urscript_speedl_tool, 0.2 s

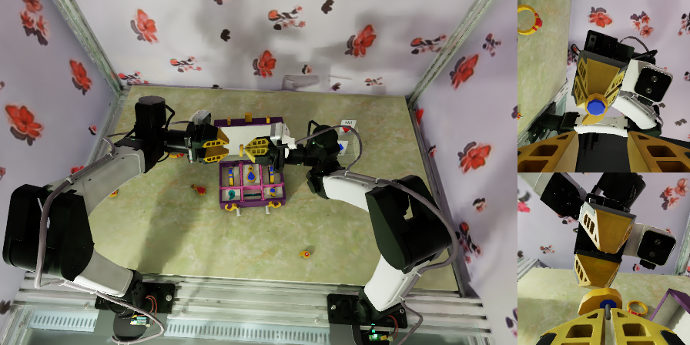R -17 564 365, -100 -5 8, 8 -11 99, 2. L -79 549 364, 99 9 -5, 10 -98 16, 32. Camera 784, 1 88 47, 100 -1 0

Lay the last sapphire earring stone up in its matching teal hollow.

speedl(in_tool([0.003, -0.002, 0.003, -0.01, 0.00, -0.02]), a=5) # right
rq_move(255) # right
speedl(in_tool([0.000, 0.000, 0.000, 0.00, 0.00, 0.00]), a=5) # left
rq_move(174) # left
